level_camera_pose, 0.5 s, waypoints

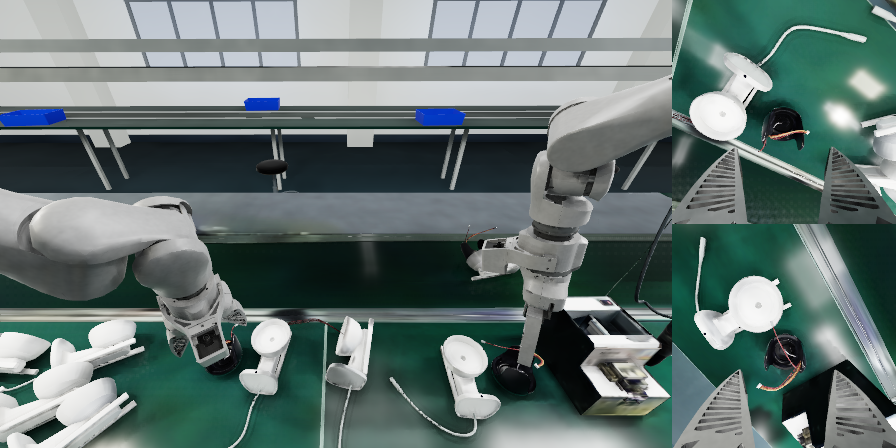R 381 485 333, 15 98 -10, 56 0 83, 113. L -252 491 339, -20 93 31, -83 0 -55, 114. Base. Camera 627, 0 55 84, 100 0 0
R595621333515598490556500583113 L437623335480593531417500445114 B500500500

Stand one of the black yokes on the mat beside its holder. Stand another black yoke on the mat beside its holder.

R595620334515598490555500583115 L437622335480593530416500445115
